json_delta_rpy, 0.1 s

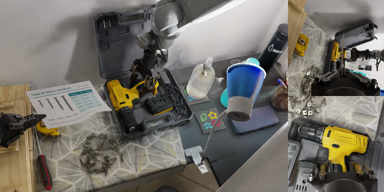R 508 -211 39, 1 27 -96, 100 -6 0, 53. L 514 118 192, 4 -93 -37, -2 -37 93, 1. Camera 84 256 901, 37 -45 -81, -65 -75 11

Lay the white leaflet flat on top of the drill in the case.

{"right": {"position": {"x": -0.9, "y": -1.1, "z": 4.9}, "grip": 0.61}, "left": {"grip": 0.00}}
